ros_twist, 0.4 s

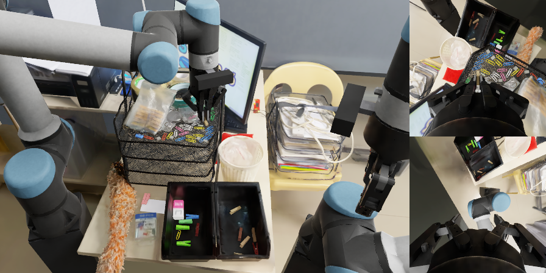R -128 -327 409, 0 -8 -100, 91 -41 3, 85. L 209 -26 271, -5 -3 -100, -47 88 0, 7. Camera -448 -87 794, 73 6 -68, 10 -99 2

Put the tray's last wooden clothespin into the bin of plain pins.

right_twist: {linear: {x: 0.000, y: 0.000, z: 0.000}, angular: {x: 0.00, y: 0.00, z: 0.00}}
right_gripper: {position: 0.085}
left_twist: {linear: {x: 0.000, y: 0.001, z: 0.022}, angular: {x: 0.00, y: 0.00, z: 0.00}}
left_gripper: {position: 0.000}
